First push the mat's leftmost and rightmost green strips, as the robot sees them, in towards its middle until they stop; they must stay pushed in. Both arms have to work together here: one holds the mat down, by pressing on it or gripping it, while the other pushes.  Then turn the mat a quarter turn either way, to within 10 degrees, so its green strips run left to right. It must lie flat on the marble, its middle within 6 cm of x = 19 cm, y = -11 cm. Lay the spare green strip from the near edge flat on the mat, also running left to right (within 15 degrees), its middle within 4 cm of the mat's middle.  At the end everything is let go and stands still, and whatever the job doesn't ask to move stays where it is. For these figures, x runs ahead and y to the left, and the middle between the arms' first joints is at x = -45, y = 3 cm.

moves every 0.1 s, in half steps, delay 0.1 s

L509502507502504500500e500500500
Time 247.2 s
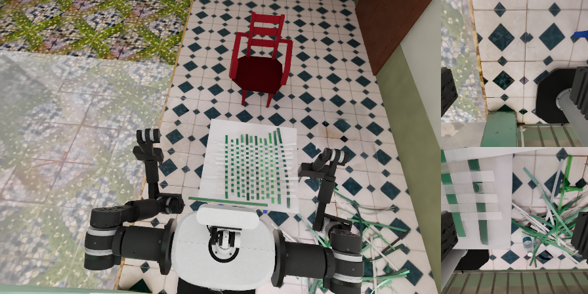C560 R634829391502600499600498491080e635809324 L418829410502600500600498491080e438806345

L538510525504520500500e502502498
L575516550510538499500e502502498
L614522566516552497500e504504498
L654530567518564496500e506504495
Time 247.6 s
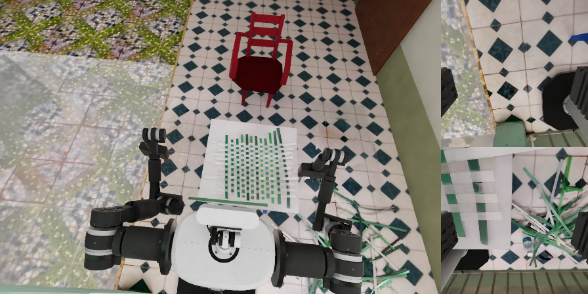C560 R634829391502600499600498491080e635809324 L428830420503600507596499473080e438806345

L693538553518572494500e508504495
L725548529517578490500e508504495
L745556497515580489500e509506493
L749562458511578487500e511504493
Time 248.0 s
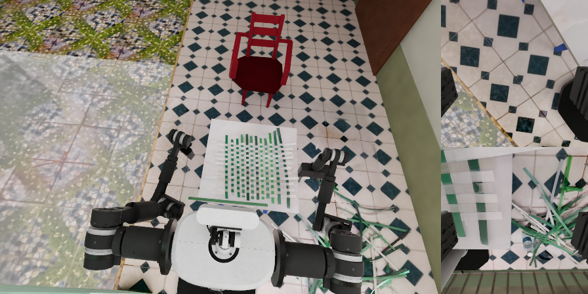C560 R634829391501600499600498491080e635809324 L477838431518597518564502423080e440807344

L742568423509576485500e513504491
L722572394505570486500e513506489
L694572375501560486500e515504489
L657566372499550488500e513504489
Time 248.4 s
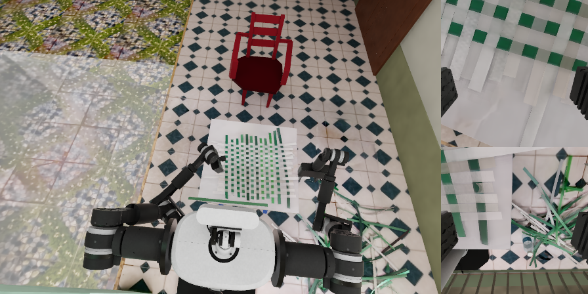C560 R634829391501600499600498491080e635809324 L524851413538592510519503402080e442807343

L620558381497542490500e511504491
L582546405497530492500e509502493
L545528440498518496500e505502494
L517516470498508500500e504500498
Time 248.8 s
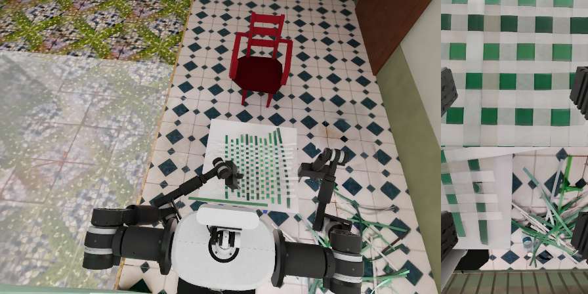C560 R634829391501600499600498491080e635809324 L542859396544590501498501400080e444808342

L505508488
L501504492
L501504494
L501504494
L501504492
L499504494
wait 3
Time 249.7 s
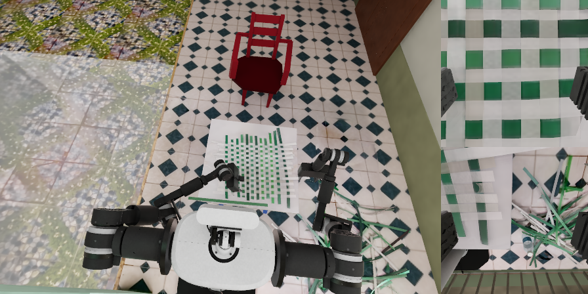C560 R634829391501600499600498491080e636809324 L543860394544590499497501400080e444808342

R498502500500496500500e502500498
R494508499500484500500e507502493
R490518497500468498500e513504487
R485530493498452498500e520504480
R481538488498440498500e526506476
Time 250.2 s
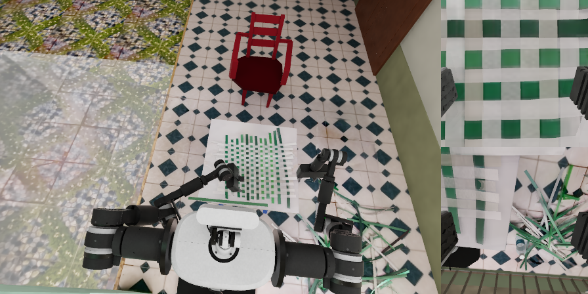C560 R632831391502600499600498509080e637809323 L543860394544590499497501400080e444808342

R478546480496432498500e531506469
R473552472494426499500e535504467
R471556466492422501500e537502465
R468560459490422503500e537502465
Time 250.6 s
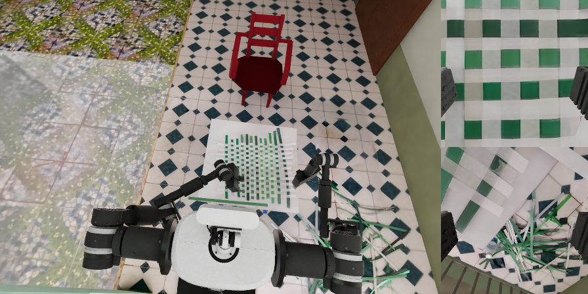C560 R625842386503600497577499564080e644810316 L543860394544590499497501400080e444808342

R470562450490424505500e537502463
R471560446491426507500e537500463
R475556444489432507500e535498467
R479550446491442507500e530496471
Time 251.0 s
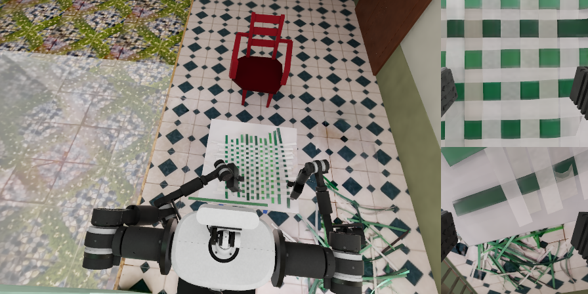C560 R619852378501600493537506593080e650810310 L543860394544590499497501400080e444808342

R484540451493454507500e526496476
R488530459492466505500e519498482
R494518476494480503500e509498491
R497508490498492502500e504500496
